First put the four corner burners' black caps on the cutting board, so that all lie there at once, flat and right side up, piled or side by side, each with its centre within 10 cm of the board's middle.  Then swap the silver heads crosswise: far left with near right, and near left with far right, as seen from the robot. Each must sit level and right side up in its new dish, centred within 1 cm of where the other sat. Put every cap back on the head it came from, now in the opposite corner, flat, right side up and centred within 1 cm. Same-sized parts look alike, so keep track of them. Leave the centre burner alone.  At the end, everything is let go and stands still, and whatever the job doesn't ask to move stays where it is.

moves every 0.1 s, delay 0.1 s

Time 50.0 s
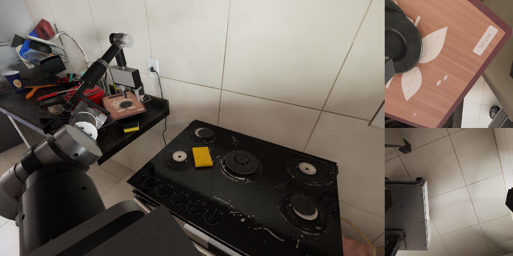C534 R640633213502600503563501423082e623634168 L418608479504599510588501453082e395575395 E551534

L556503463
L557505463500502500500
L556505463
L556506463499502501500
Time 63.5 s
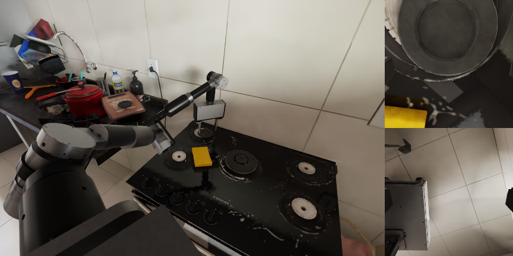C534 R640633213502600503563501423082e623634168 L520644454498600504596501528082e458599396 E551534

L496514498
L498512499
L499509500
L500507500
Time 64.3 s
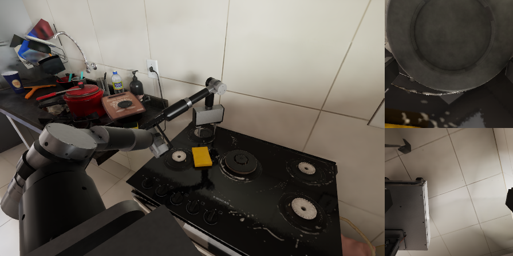C534 R640633213502600503563501423082e623634168 L519650454498600504596501528076e456602396 E551534

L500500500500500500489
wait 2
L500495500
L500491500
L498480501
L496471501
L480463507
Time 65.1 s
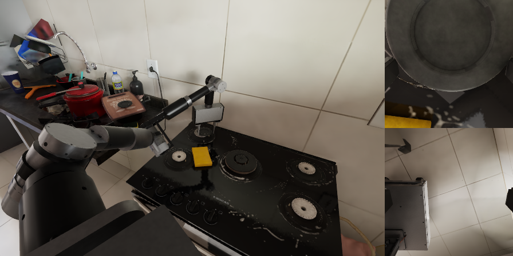C534 R640633213502600503563501423082e623634168 L518646454497600504596502528076e455600396 E551534

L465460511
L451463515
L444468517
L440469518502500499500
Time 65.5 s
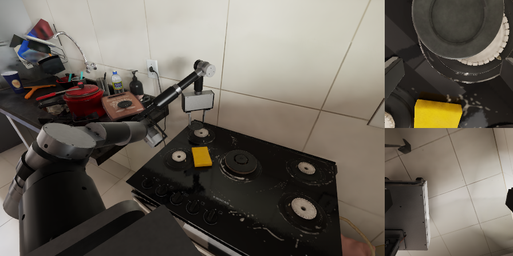C534 R640633213502600503563501423082e623634168 L502630459498600504596501528067e447594400 E551534

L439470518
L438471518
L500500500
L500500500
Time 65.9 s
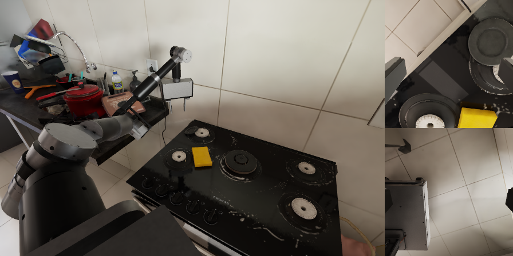C534 R640633213502600503563501423082e623634168 L480620465499600506596500529065e432589402 E551534

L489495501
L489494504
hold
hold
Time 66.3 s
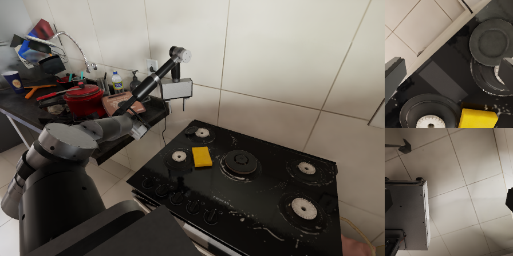C534 R640633213502600503563501423082e623634168 L480619465499600506596500528065e432589402 E551534

hold
L501499500500501500500e501498500
L501500500499503500500e501498500
L501501500499505500500e500498500
L503502501499508499500e500499500
L503502501499510499500e500499500
L504503500499512499500e500499500
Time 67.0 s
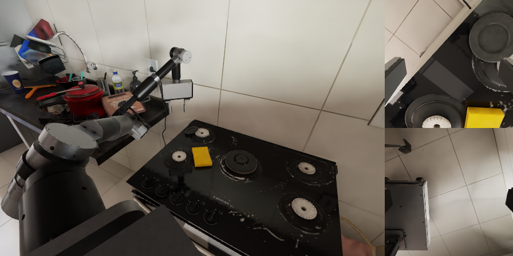C534 R640633213502600503563501423082e623634168 L480621465499600504598500519065e432589402 E551534

L504504500499514499500e500498500
L505504501499515499500e501498501
L505505501498517499500e501497501
L506505500498519498500e501497501
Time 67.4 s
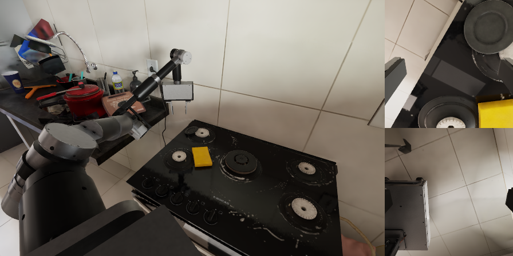C534 R640633213502600503563501423082e623634168 L483623465502600502600498497065e432589402 E551534

L507505501499520498500e501498501
L507506501499521498500e501498501
L507506500499522497500e500497501
L507506501499523497500e500497501
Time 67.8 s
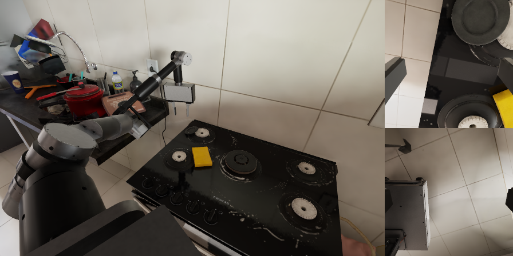C534 R640633213502600503563501423082e623634168 L486625465505600499594494466065e433588403 E551534

L506507501499523497500e501497501
L507506501500524496500e500498501
L507506501500524496500e500498501
L507507500500524496500e501497501
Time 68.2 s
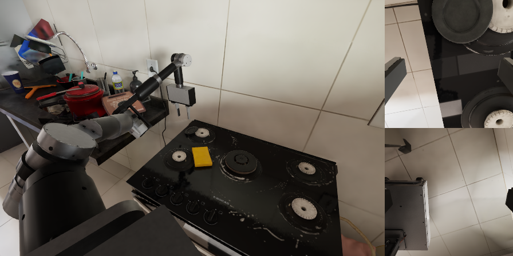C534 R640633213502600503563501423082e623634168 L488628466509599496578490438065e433587403 E551534

L507506500501524495500e500498501
L507506501501524495500e500498501
L507506501501524495500e501496501
L507506501502524494500e501497501
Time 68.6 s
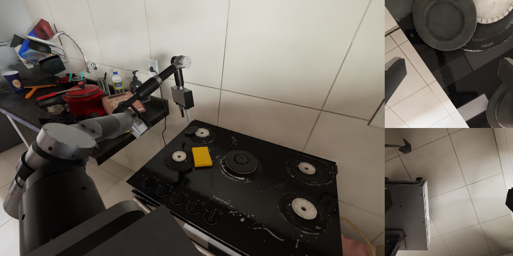C534 R640633213502600503563501423082e623634168 L492631466515599492545486412065e433586403 E551534

L506506501502523494500e500498501
L505505501502521495500e501496501
L505505501502521495500e501497501
L506504502503521494500e501497501
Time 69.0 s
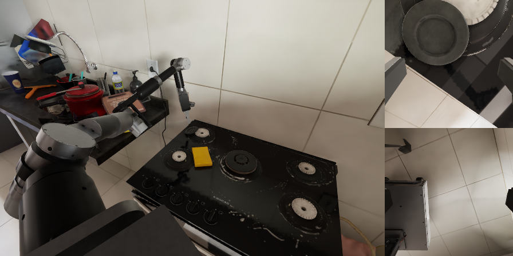C534 R640633213502600503563501423082e623634168 L494634466520597488511486402065e433585403 E551534

L506504502503519494500e500498501
L504504501503518495500e500498501
L504503501503517495500e500498501
L504503501503515496500e500498501
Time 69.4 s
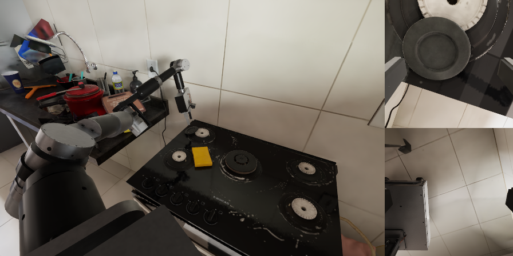C534 R640633213502600503563501423082e623634168 L497636467525596486481491402065e434584404 E551534

L504503501503514496500e500498501
L503502501503512496500e500498500
L502502501502510497500e500498500
L502502501502509497500e501498500
